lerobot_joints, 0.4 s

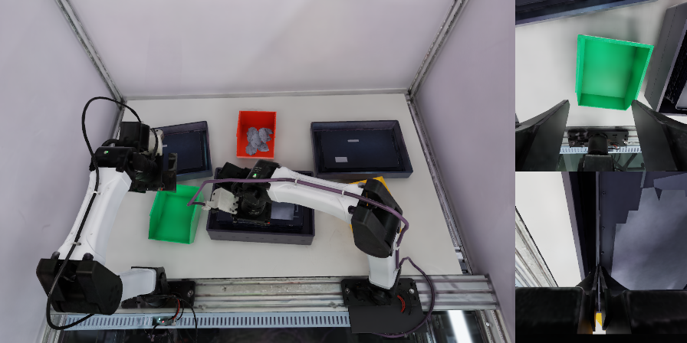R joints 62 109 92 -64 -4 -23, 175 16 107, 1 17 -98, 100 -9 0, 3. L joints -4 72 69 -64 -2 -3, 250 296 180, 40 0 -92, -1 -100 0, 79. Camera -174 -1 953, 52 3 -85, -1 -100 -3
{"right_j1.pos": 61.9, "right_j2.pos": 109.1, "right_j3.pos": 92.1, "right_j4.pos": -64.0, "right_j5.pos": -4.2, "right_j6.pos": -22.7, "right_grip.pos": 3, "left_j1.pos": -3.5, "left_j2.pos": 71.9, "left_j3.pos": 68.7, "left_j4.pos": -63.5, "left_j5.pos": -2.2, "left_j6.pos": -2.6, "left_grip.pos": 92}

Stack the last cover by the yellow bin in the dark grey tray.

{"right_j1.pos": 61.8, "right_j2.pos": 108.4, "right_j3.pos": 92.0, "right_j4.pos": -64.0, "right_j5.pos": -4.6, "right_j6.pos": -22.6, "right_grip.pos": 17, "left_j1.pos": -3.5, "left_j2.pos": 71.9, "left_j3.pos": 68.7, "left_j4.pos": -63.5, "left_j5.pos": -2.2, "left_j6.pos": -2.6, "left_grip.pos": 93}
